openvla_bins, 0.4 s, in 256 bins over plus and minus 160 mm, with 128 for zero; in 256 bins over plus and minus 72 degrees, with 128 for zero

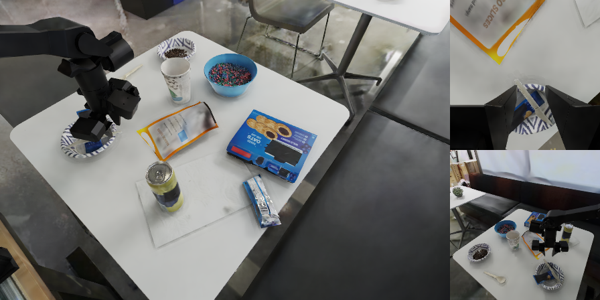R -291 -58 631, -7 59 80, -20 78 -59, 38. Camera 566, 0 -57 -82

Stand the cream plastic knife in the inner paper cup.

103 121 131 122 86 107 96
